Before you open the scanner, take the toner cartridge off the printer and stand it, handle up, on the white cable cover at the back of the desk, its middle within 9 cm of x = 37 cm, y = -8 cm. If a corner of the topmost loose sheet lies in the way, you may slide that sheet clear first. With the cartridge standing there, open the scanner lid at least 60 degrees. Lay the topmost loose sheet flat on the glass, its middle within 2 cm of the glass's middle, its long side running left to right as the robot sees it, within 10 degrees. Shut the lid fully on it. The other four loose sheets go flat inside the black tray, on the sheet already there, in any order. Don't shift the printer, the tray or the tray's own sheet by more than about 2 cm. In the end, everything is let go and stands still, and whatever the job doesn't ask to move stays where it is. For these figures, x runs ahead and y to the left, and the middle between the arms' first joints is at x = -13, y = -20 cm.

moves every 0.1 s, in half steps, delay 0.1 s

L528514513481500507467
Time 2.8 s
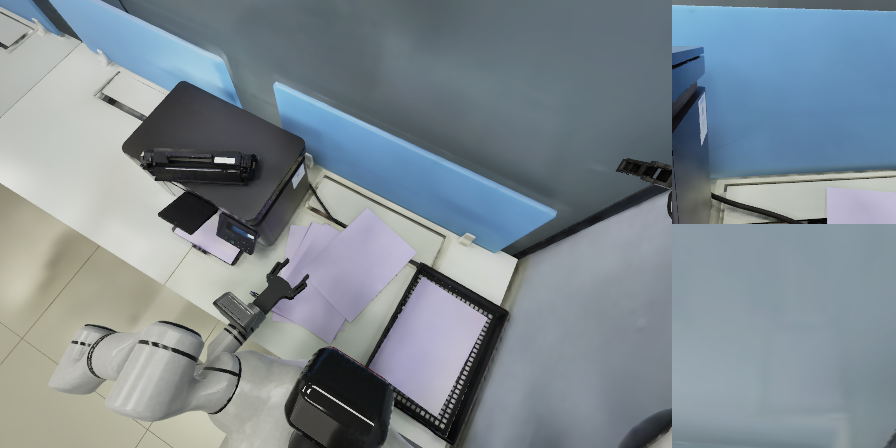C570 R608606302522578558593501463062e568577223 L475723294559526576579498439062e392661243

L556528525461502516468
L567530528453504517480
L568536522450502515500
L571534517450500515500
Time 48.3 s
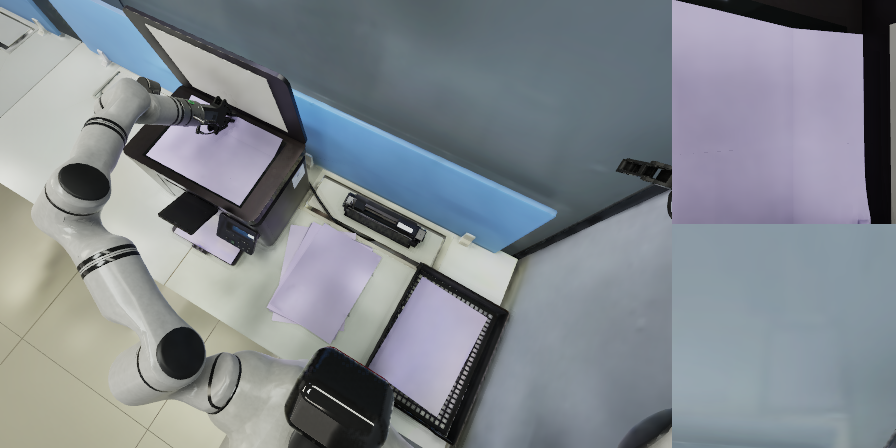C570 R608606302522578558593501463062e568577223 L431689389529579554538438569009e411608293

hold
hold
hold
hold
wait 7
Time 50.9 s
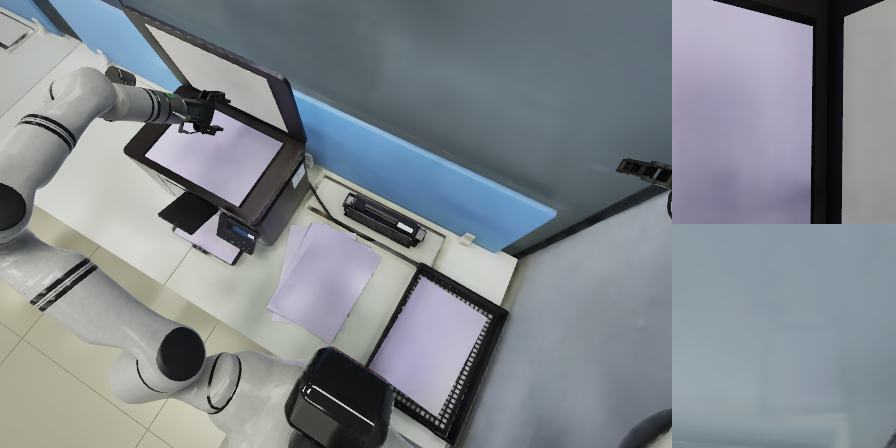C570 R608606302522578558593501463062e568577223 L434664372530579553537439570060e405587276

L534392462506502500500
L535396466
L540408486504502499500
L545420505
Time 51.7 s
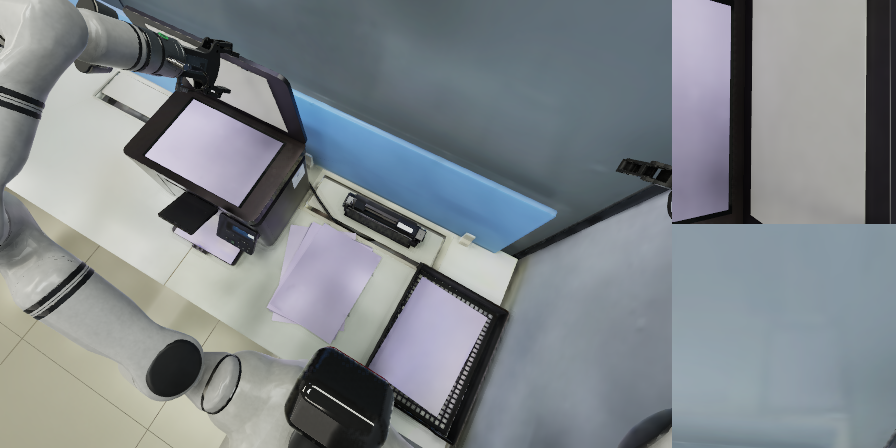C570 R608606302522578558593501463062e568577223 L451629370531577556536436568060e410582275

L530500527
L516506506
hold
hold
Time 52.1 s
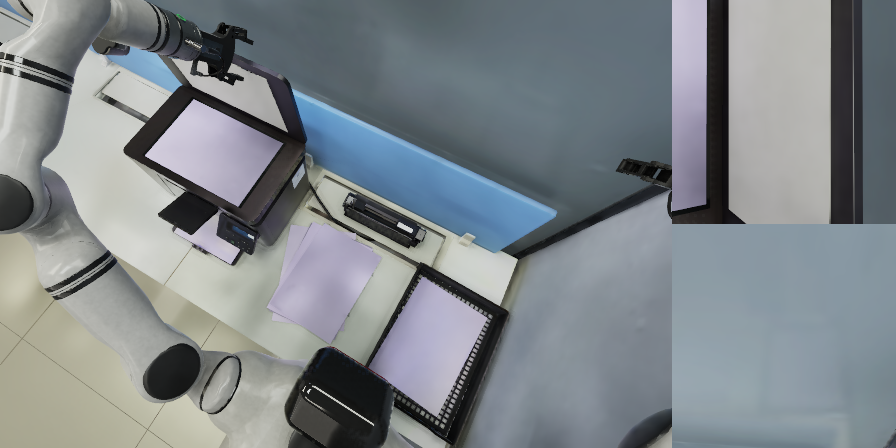C570 R608606302522578558593501463062e568577223 L456628375531577556537436568060e416584282

hold
Le489522513
Le483546529
L480520501497494505500e487558537
L468532502493492506500e496564540
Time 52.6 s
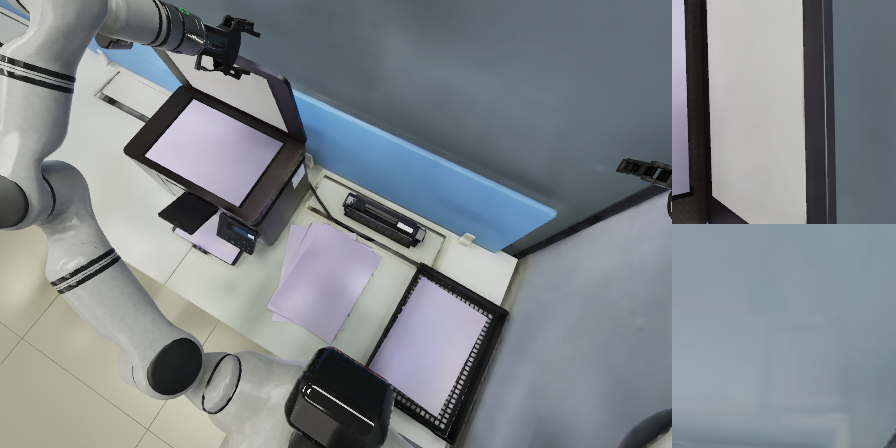C570 R608606302522578558593501463062e568577223 L460623375535574557537433564060e415588285

L459546500489490507500e504560540
L450566497484486508500
L451570494483486506500
L460550496487488505500
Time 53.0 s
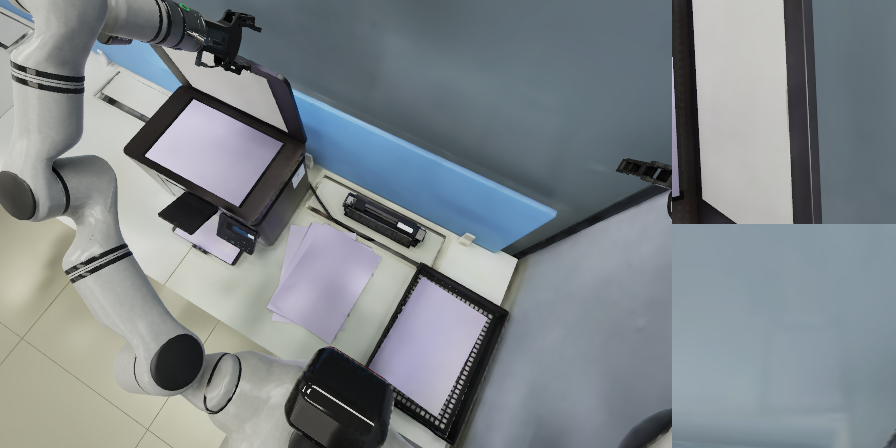C570 R608606302522578558593501463062e568577223 L460623375534574558538432563060e415595290

L475528498492492502500
L484512500
L488502503
L495498503
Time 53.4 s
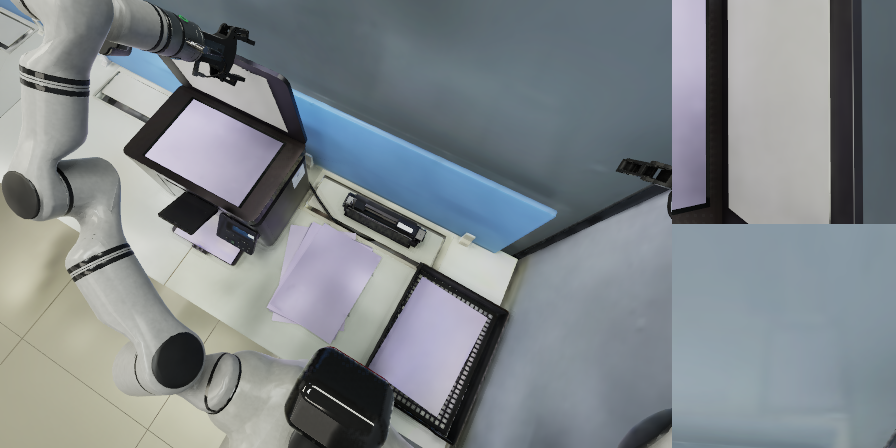C570 R608606302522578558593501463062e568577223 L456628374531577556537436568060e415597291

hold
hold
hold
hold
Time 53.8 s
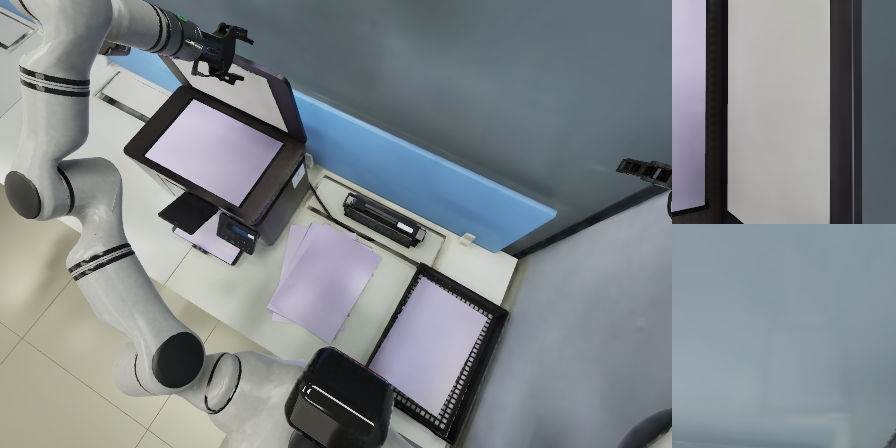C570 R608606302522578558593501463062e568577223 L456628375531577556536436568060e414598291

hold
R498536486492504510500 L497526497
R498572469485510522500 L496550493
R496600478484506519500 L480554480501500502494
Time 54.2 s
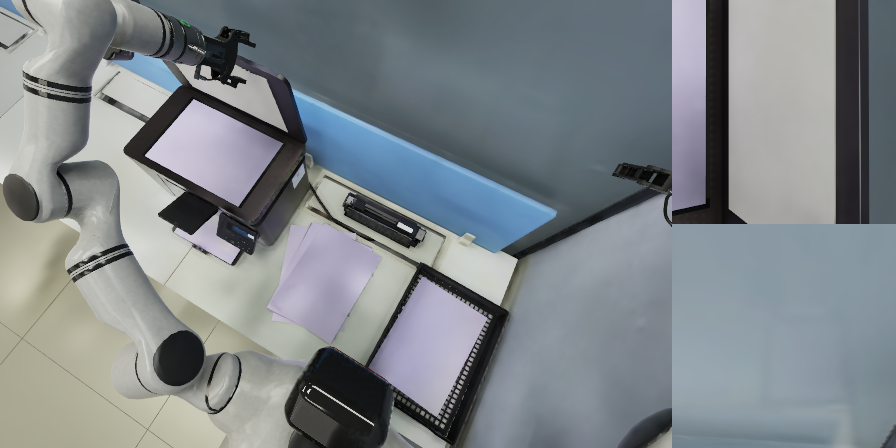C570 R608611300519581555592505461062e567577223 L456631374531577556536436567060e412599290

R492606500490500509500 L475542469501500502494
R484602519494496502500 L466530455
R486606526496492499500 L458530443
R488612526496492499500 L453528440
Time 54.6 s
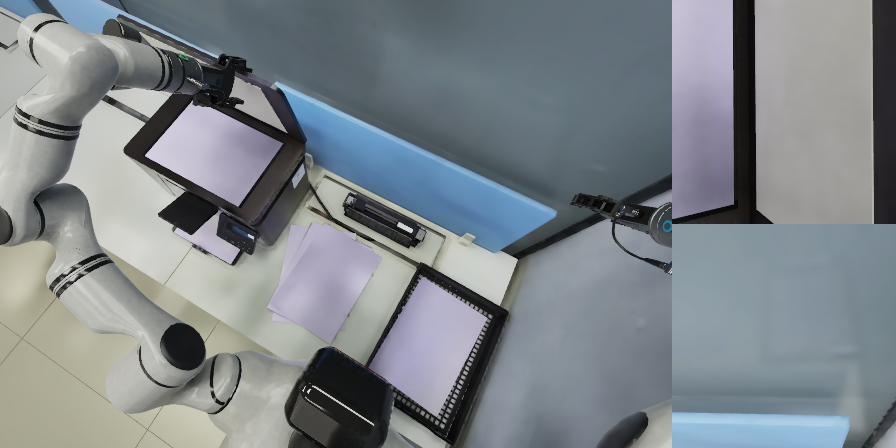C570 R607634300513587548592508461062e560574224 L453638366532576557537435566056e401603283

R488612526494494500500 L453528440
R490616525494494500500 L453536438501496502489
R492620523494494502500 L455546437502496499489
R488616518494496502500 L453560438503498497488
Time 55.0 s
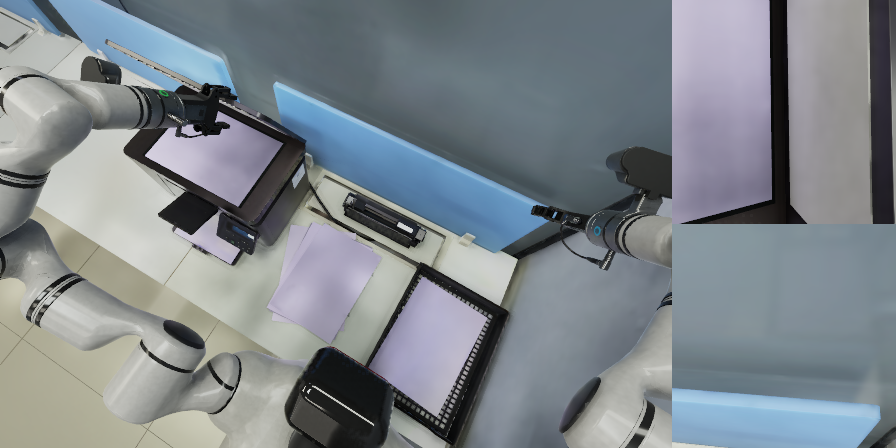C570 R604658306511588546594506466062e558579230 L446642354532575558537433565049e390607270

R486614516494494500500 L455560439507498494493
R471602510496494499500 L461564446512496491500
R463592499498494501500 L467564453519496487500
R450574492500494500470 L473562460525498483500
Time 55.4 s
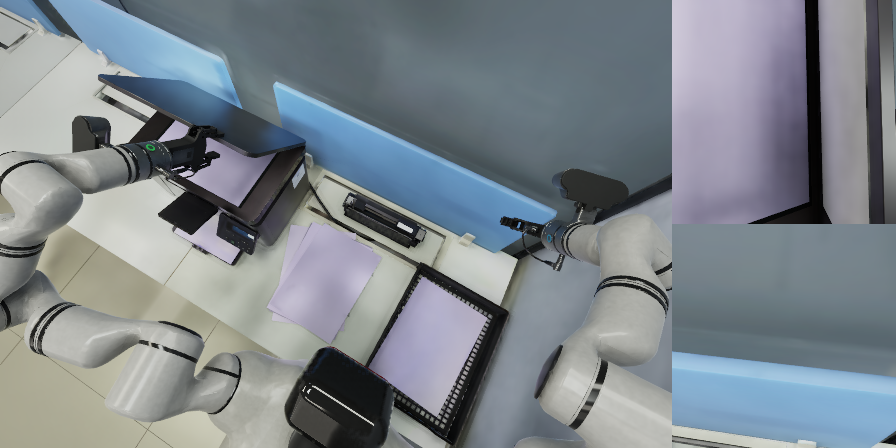C570 R600680308509590543595505470062e558586236 L438653342535568565535426558040e382626255

R443564488502496499470 L476562465524498479500
R429548481504494499481 L479560468524496479500
R421536475506494498500 L482558472525496479500
R414522471508496500500 L486558477524496479500
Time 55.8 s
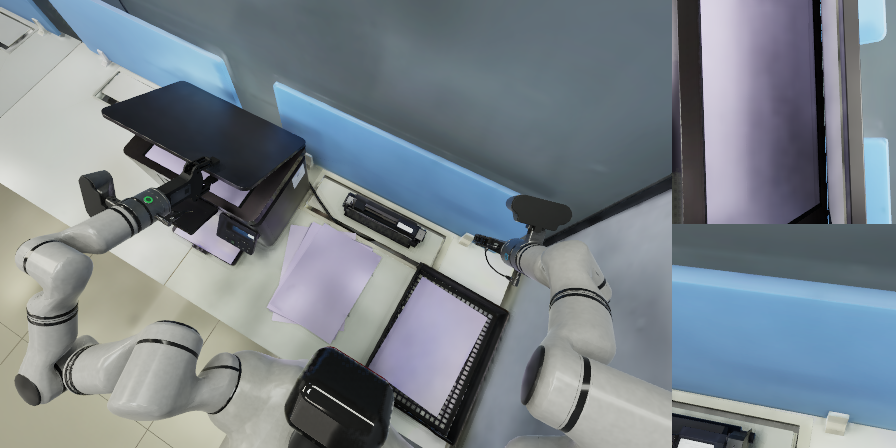C570 R586693304507589544597505475033e555584235 L434666335541551576528414543040e389655233

R410516466508496500500 L487554481523494477500
R409512462510496499500 L490550484522496480500
R411512461510498499500 L492550486520496480500
R421514459508502500500 L496542491516496483500
